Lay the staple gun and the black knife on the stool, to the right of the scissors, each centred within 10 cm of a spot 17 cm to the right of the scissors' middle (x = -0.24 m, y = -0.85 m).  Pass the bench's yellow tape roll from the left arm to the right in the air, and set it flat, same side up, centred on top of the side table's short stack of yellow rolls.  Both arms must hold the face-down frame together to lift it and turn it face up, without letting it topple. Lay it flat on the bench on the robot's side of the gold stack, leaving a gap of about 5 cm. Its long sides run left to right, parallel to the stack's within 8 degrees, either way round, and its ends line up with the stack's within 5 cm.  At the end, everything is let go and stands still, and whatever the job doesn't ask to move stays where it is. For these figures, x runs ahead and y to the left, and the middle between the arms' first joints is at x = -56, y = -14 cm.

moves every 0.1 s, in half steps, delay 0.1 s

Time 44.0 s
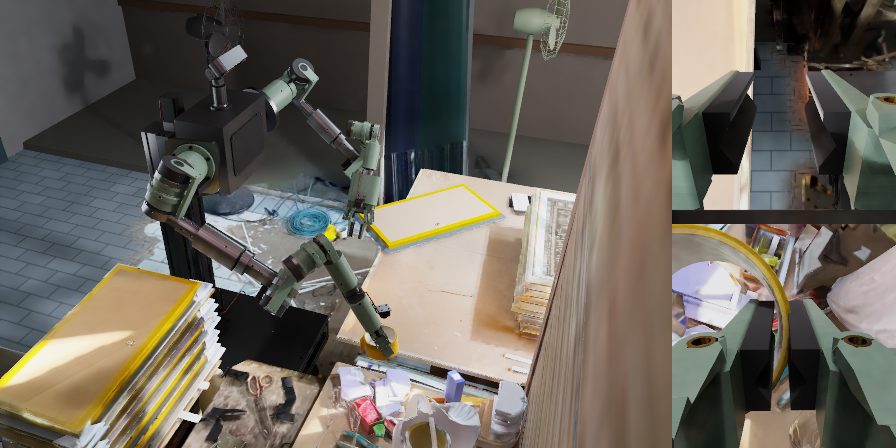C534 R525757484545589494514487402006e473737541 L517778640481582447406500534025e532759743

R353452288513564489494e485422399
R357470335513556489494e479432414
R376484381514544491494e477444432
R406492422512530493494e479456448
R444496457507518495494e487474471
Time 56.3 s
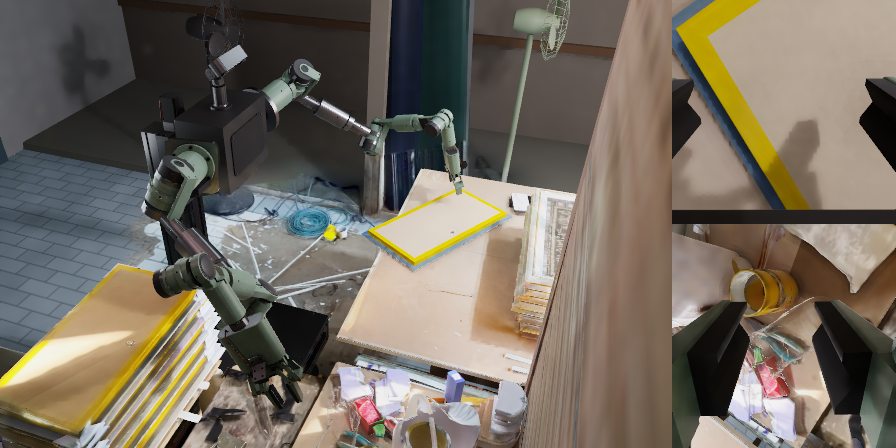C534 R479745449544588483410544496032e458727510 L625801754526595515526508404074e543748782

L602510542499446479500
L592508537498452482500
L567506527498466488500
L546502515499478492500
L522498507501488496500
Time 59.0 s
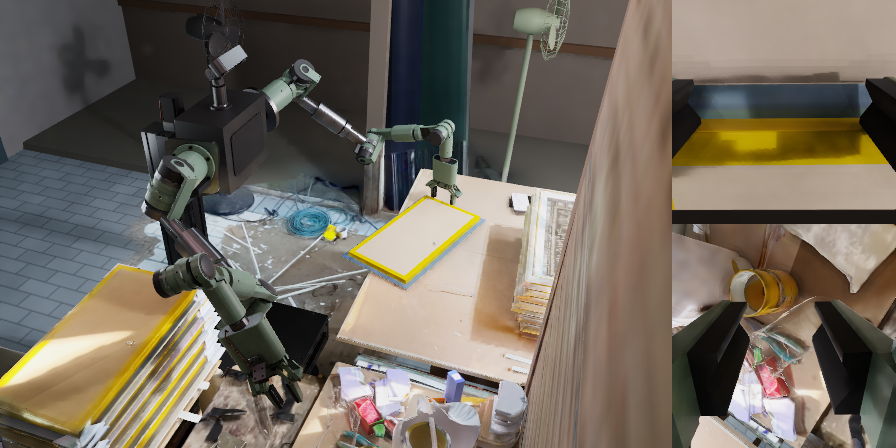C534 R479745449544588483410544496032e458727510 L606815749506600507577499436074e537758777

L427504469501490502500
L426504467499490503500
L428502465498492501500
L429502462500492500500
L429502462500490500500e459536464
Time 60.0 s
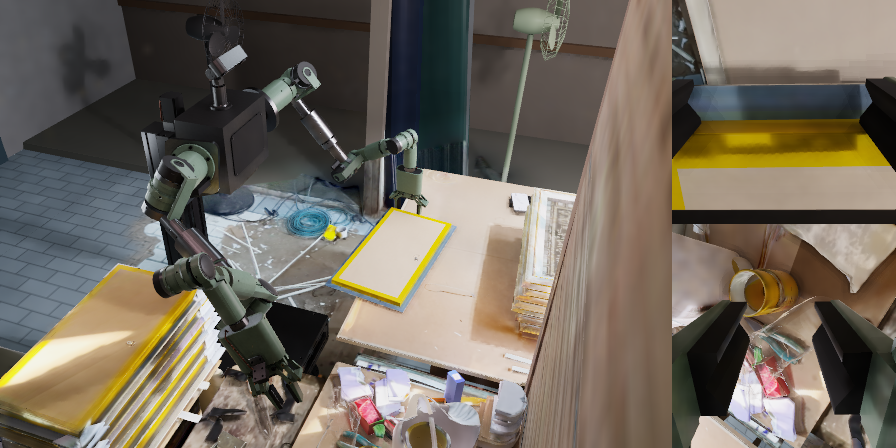C534 R479745449544588483410544496032e458727510 L570815729505600508589499454074e518775763

L434500454516492492500
L435500451517492494500
L437500450517490494500
L446500456511492496500
L454500461506496498500
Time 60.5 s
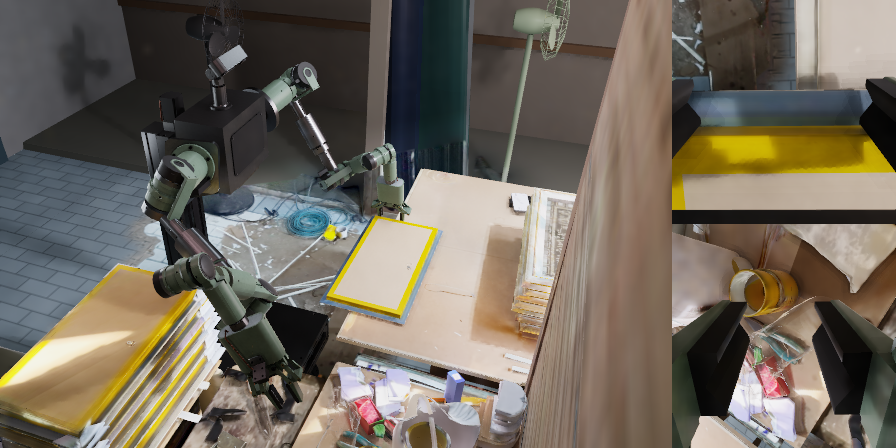C534 R479745449544588483410544496032e458727510 L553816718509597522593500464074e509779750

L475500479
L493500492e505498502
Le509498507
hold
hold
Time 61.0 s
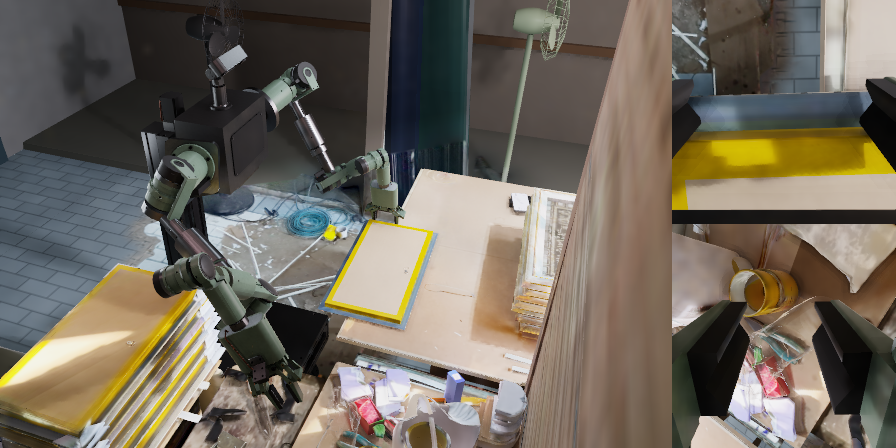C534 R479745449544588483410544496032e458727510 L548816714509597524594500465074e507779746

hold
L503476508
L505450513
L508434516507514489460
L509428518514528480460
L506446517524546468468e526488531
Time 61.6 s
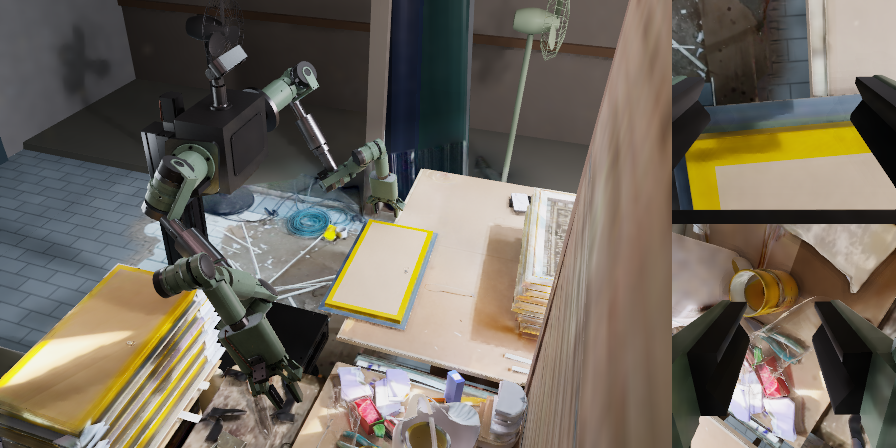C534 R479745449544588483410544496032e458727510 L549805716516595526590497457057e511777745

L505464513530562459487e521496552
L503474514535568455500
L503474514536568453505
L503476514537568450500
L503478514539568450500
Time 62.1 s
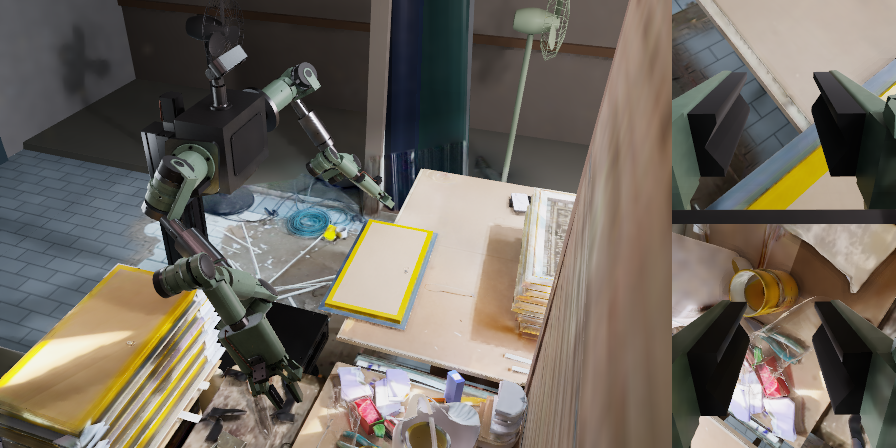C534 R479745449544588483410544496032e458727510 L550795719566570526548488413032e517775759

L502482512538566448500e517488587
L503484509538564446500e513484595
L500488511537564444500
L500488511537564444500
L500490511538562441500
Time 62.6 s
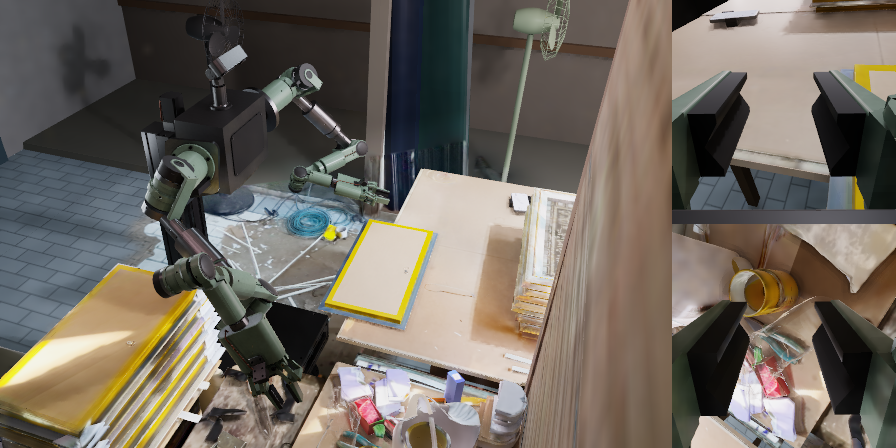C534 R479745449544588483410544496032e458727510 L550791721597524491487514402032e524768780

L501492508538562441500e535440585
L499492509536562440500e535434583
L498494511536560440500
L496496508538560440500
L498496507536562440500
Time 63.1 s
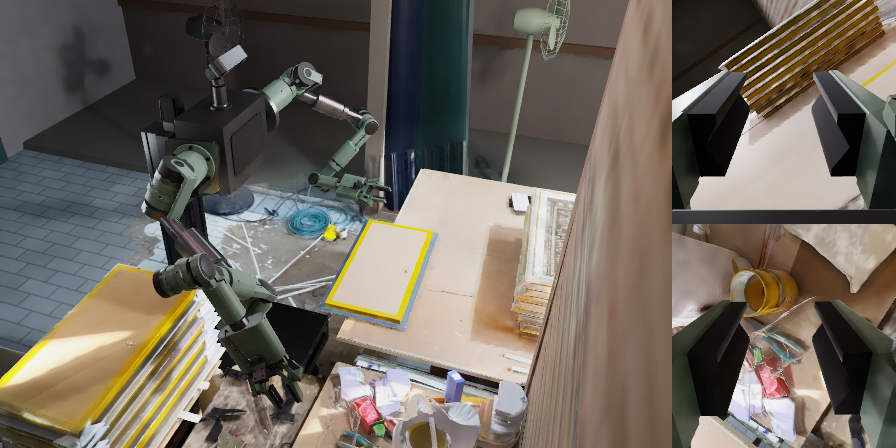C534 R479745449544588483410544496032e458727510 L549789722578485439459561432032e535751798

L497498510535562438500
L497498510535560438500
L496498508535560438500
L499498509535560438500
L499498509535558443500
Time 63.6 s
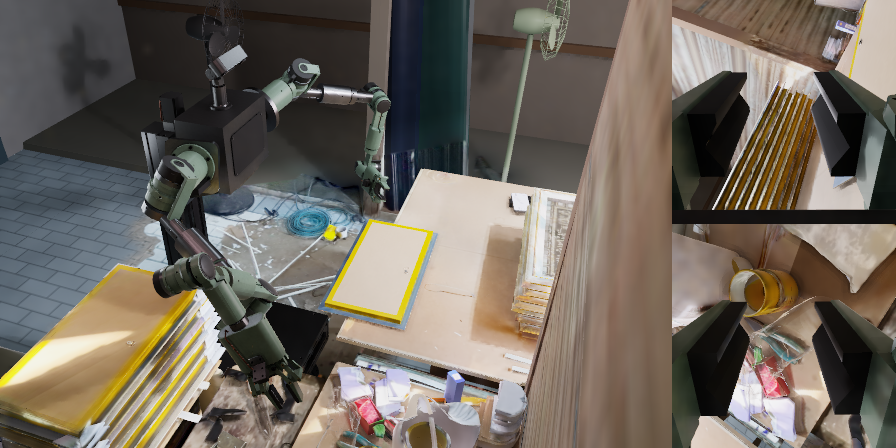C534 R479745449544588483410544496032e458727510 L547790724520483404478595479032e546729803

L501498508531554446500
L502496506524544455500e521418494
L502496506519534465500e516432496
L500500506516526473500
L503498501511520479500
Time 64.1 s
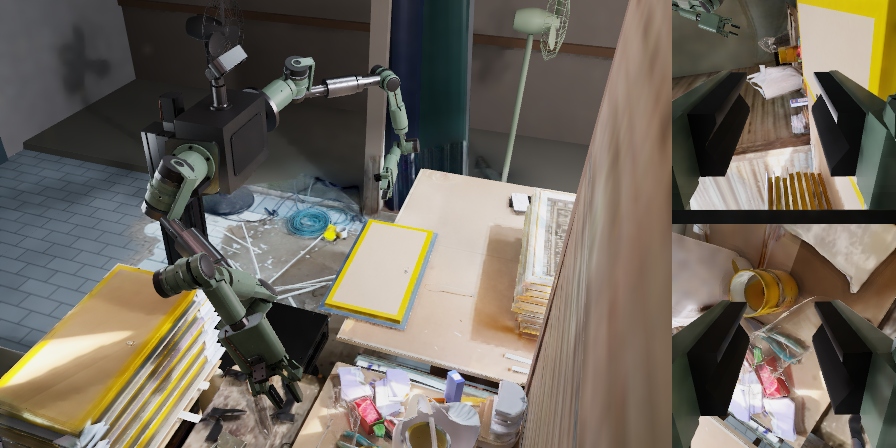C534 R479745449544588483410544496032e458727510 L546790727477508403516599504032e553709801

L503498501505510490500
hold
hold
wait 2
R503504503502502499500e501502504
R507512512508506497500e505504509
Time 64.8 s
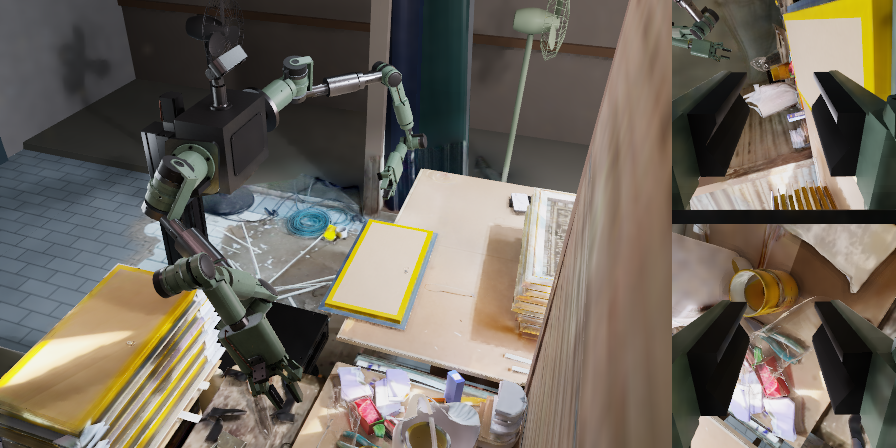C534 R479745449544588483410544497032e458727510 L547790727471513405524597506032e554704799

R514522527516510496500e510506516
R521532539523514494500e514510521
R527540552530516494500e518512527
R533548567537520495500e521514533
R536554581543524495500e523516540
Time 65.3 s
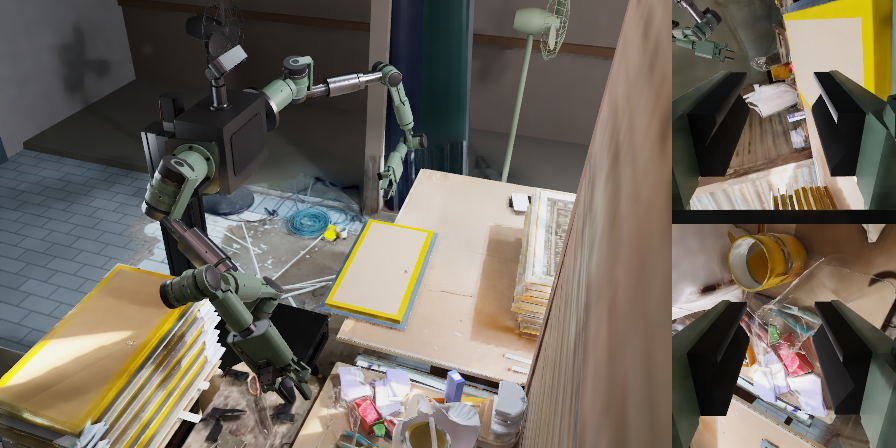C534 R485753460547588497414547521032e462730516 L547790727471513405524597506032e554704799

R537558591550526497500e525518546
R537560601555528499500e526518548
R537560612558530502500e526520554
R536560623562530507500e526520561
R533558633564530513500e525520563
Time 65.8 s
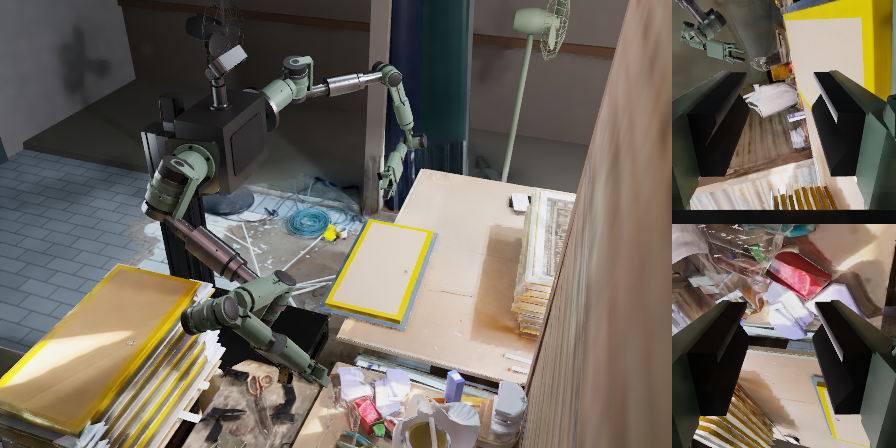C534 R493767484550583525425527560032e468734527 L547790727471513405524597506032e554704799

R529554638566530518500e524520566
R524550642568528522500e519520565
R517544645567526527500e518520566
R510536645567524531500e516518567
R507528642566522536500e513516565
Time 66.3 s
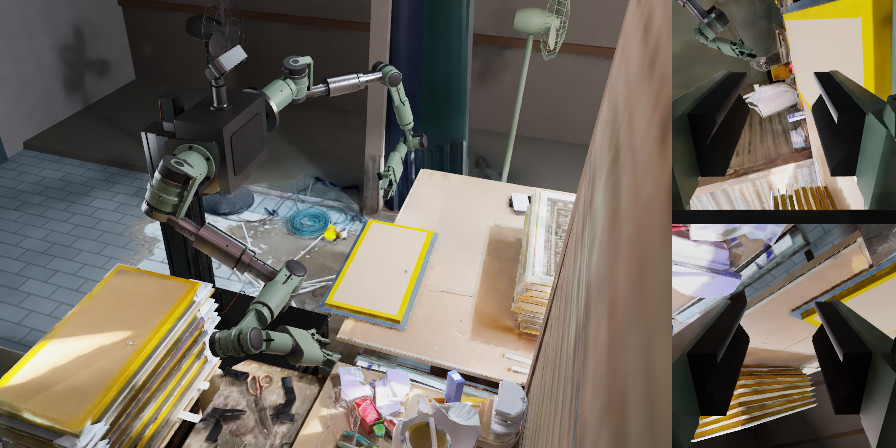C534 R500780520546566559446468578032e473739544 L547790727471513405524597506032e554704799

R502524640562518537500e511516564
R497518633559514538500e508514563
R492510624555510540500e505514560
R490506614550508537500e503512556
R488504602545506535500e501510551
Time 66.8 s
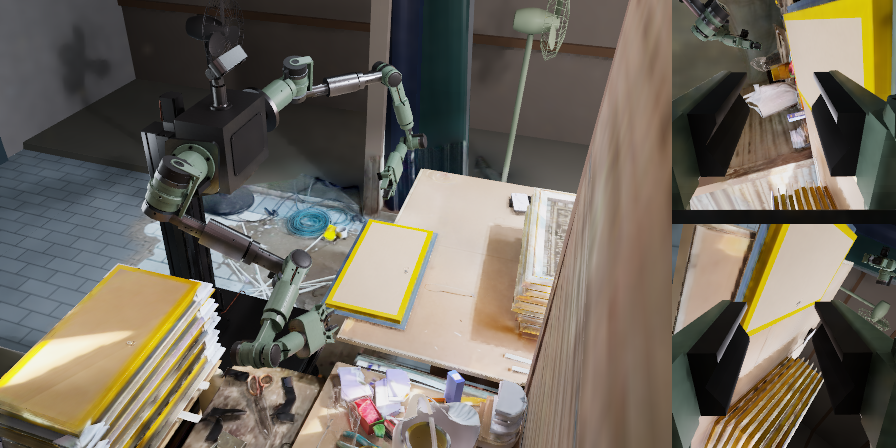C534 R499785554538542583479417552032e476743560 L547790727471513405524597506032e554704799

R487500588539504532500e499508545
R489498574532502529500e499506539
R490496559525502523500e499504532
R492496541517500517500e500504523
R496498523510500511500e498502513
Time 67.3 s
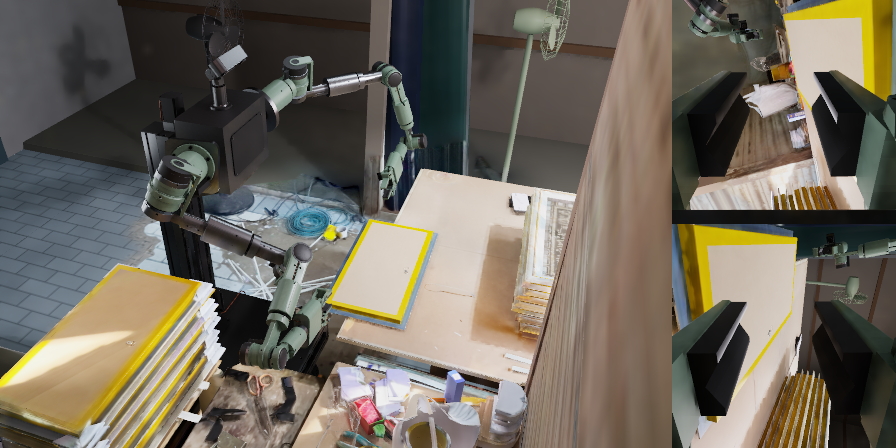C534 R496785574532524592505403524032e476745570 L547790727471513405524597506032e554704799

R497500510e499502504
hold
hold
hold
hold
R501524502502500499487 L500522500502500506487
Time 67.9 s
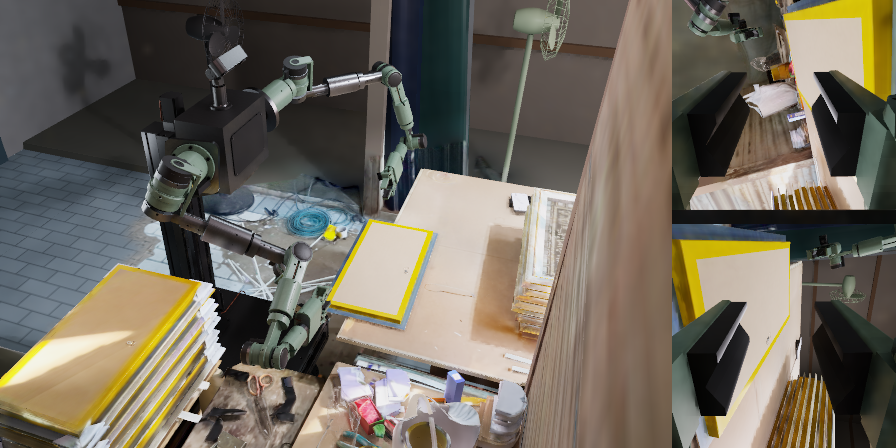C534 R496785576531523592508403521032e475746571 L547790727471513405524597506032e554706799

R501550504504500499487 L500544500505500513487
R502582506508500497490 L496572501508500521490
R503602508509500497500 L497588503509500524500
R503596508508500497500 L493582498508502521500
R503580508506500498500 L492568495505502513500
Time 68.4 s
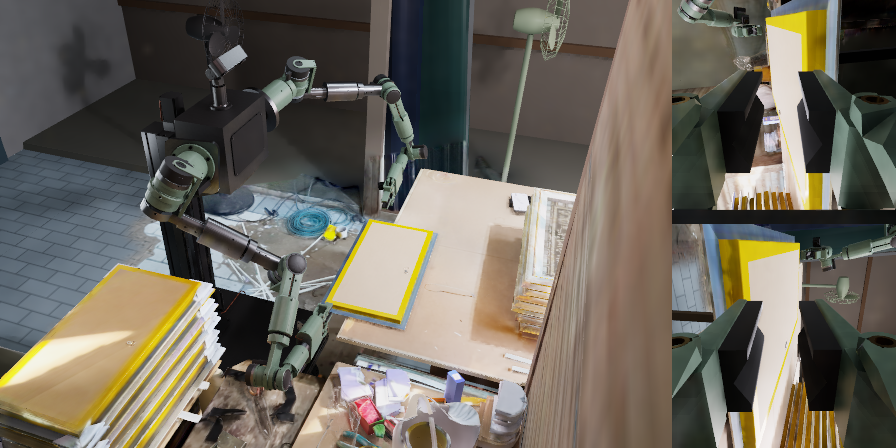C534 R497805578531516594505401515017e471752566 L547807728469514406507599513017e553721792

R503556514 L491546488502500506500
R504538518 L489530483
R508520521 L492518479
R508510523 L492510479
R503506514 L495504487
